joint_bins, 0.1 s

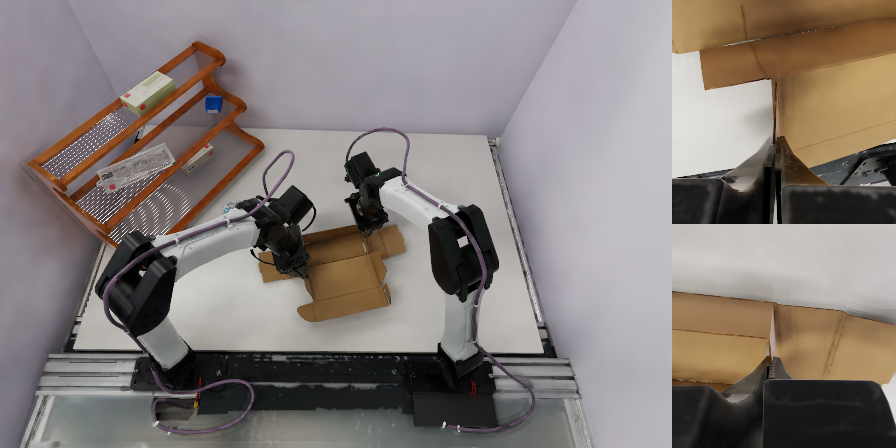R joints 28 114 85 -46 2 7, 354 -118 47, 25 9 -96, 36 -93 1, 1. L joints -41 95 67 -45 8 -58, 216 36 86, 11 -31 -94, 24 -91 33, 2. Camera -184 1 969, 52 -4 -85, 0 -100 5

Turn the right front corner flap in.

129 129 129 127 131 141 0 128 128 128 128 128 128 0
